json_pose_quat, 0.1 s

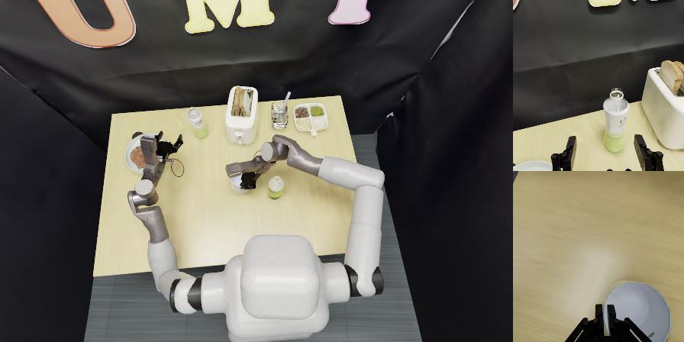R 387 78 116, -20 50 -84, 96 26 -8, 5. L 571 341 256, 94 -25 -24, -26 -97 -2, 70. Camera 29 38 1234, 35 -2 -94, -8 -100 -1
{"right": {"position": [0.387, 0.078, 0.116], "rotation": [0.244, -0.591, -0.756, -0.141], "gripper": 0.005}, "left": {"position": [0.571, 0.341, 0.256], "rotation": [0.074, 0.780, -0.109, 0.612], "gripper": 0.070}}

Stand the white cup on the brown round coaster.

{"right": {"position": [0.429, 0.056, 0.105], "rotation": [0.238, -0.597, -0.753, -0.143], "gripper": 0.000}}
